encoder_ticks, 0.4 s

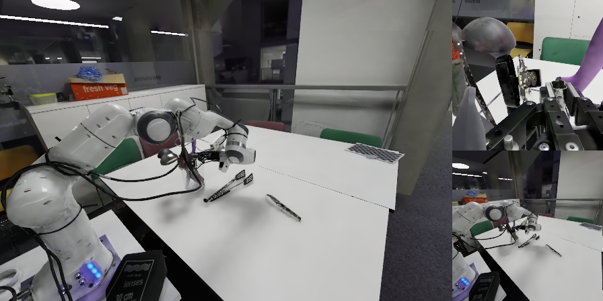R joints -11 56 -3 -76 64 67 40, 592 119 196, -37 92 -9, 93 38 3, 18. Camera 39 -653 635, 66 63 -41, 67 -74 -6
1924,2680,2019,1189,2774,2813,2503,18

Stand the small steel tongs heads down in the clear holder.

1920,2674,2022,1180,2771,2820,2499,0
